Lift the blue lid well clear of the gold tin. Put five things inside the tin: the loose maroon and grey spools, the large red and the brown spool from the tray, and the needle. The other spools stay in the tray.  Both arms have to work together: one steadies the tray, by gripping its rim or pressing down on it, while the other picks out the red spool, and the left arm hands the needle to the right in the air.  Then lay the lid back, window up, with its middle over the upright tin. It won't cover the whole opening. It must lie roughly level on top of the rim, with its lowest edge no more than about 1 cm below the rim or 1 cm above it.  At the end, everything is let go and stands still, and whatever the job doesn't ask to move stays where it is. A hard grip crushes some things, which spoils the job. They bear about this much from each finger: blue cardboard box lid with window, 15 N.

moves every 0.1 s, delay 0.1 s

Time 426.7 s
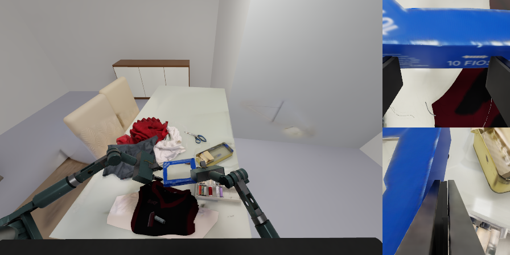C541 R508673355466571562593517531000e580645243 L456675347560580510517499402060e357626276 E500541

R489502490 L491502493
R489502490e504500501 L491502493500502500500e488493497
R489502490500501500500e507501503 L490503493e487492498
R489501490 L489503493500503500500
R489501490501501500500 L491502493
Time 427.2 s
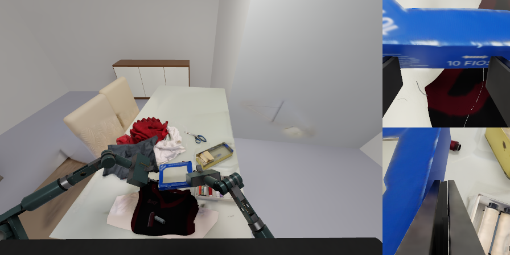C541 R503674350468571563594517529000e579645241 L451676343560580508515499401060e351623273 E500541

R489501491 L491502494
R489502490500501501500e502500501 L490502492501502500500
R489502490500502501500e504500504 L490502492
R489502490 L491502493500502500500
R489502490500501500500 L491503493500503500500
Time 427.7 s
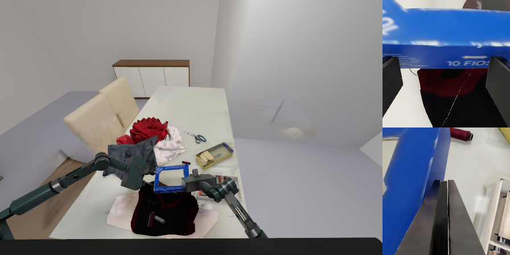C541 R498675345469570564595518526000e579645240 L445677340560580507512499401060e347621270 E500541

R489502490 L490504494
R489503490500501500500e501500503 L491504493500502500500
R490503491500502500500e503500507 L492503493
R493501495 L495501496500502500500e493493500
R496504498 L498505498e495495501
